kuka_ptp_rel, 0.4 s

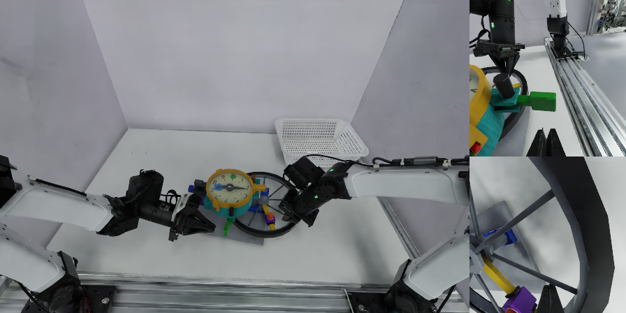R joints 45 89 52 -32 -4 79, 225 -153 71, 19 30 -93, -50 -79 -36, 0. L joints -47 82 24 36 49 21, 137 68 149, -14 -96 -26, -98 17 -7, 0. Camera -174 11 666, 75 0 -66, 2 -100 2

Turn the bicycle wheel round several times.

R: PTP_REL {A1 -7.57, A2 4.10, A3 4.53, A4 -1.20, A5 -2.68, A6 -7.35}
